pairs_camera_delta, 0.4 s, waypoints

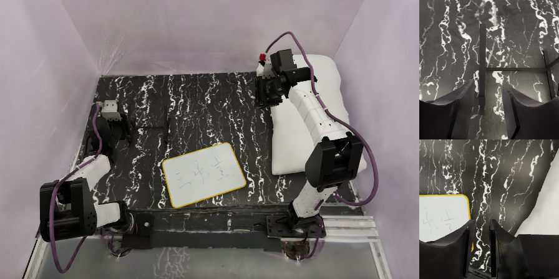R 181 -129 896, -27 0 96, 96 -11 27, 20. L -339 -62 974, 2 -63 78, 100 -1 -4, 34. Camera 926, -3 -51 -86

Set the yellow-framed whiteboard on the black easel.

R: position x=-16 y=+53 z=+27 rotation rx=-10.2 ry=+0.9 rz=-4.7 grip=-16 | L: position x=+22 y=+41 z=+1 rotation rx=-13.9 ry=+2.2 rz=-3.7 grip=-7
